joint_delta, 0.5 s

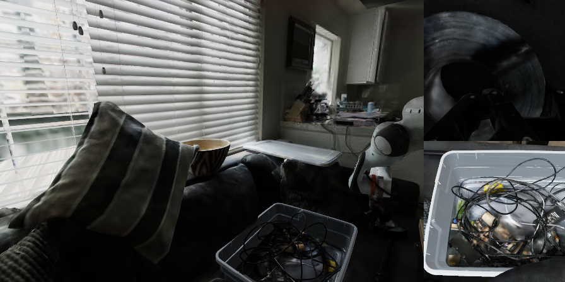R joints -49 91 -21 -65 37 150 -37, 240 -601 -288, -6 -2 -100, 72 69 -5, 43. Camera 221 693 415, 66 -72 -21, -74 -67 -3

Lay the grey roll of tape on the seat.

R469524512563457466528460
